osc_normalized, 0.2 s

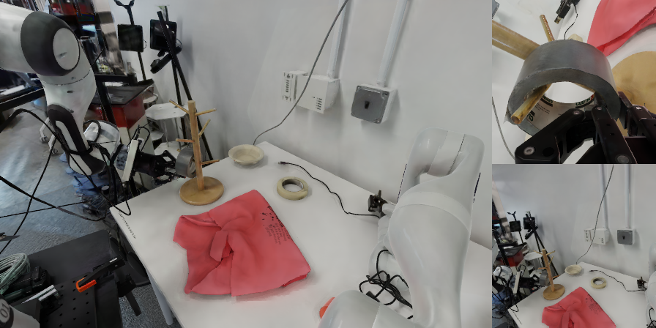R 475 356 82, 80 -53 -28, -49 -31 -82, 16. Camera 292 -408 598, 43 73 -53, 86 -50 0

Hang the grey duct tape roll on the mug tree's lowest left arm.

[-0.004, -0.002, 0.001, 0.000, 0.000, 0.000, 0.09]
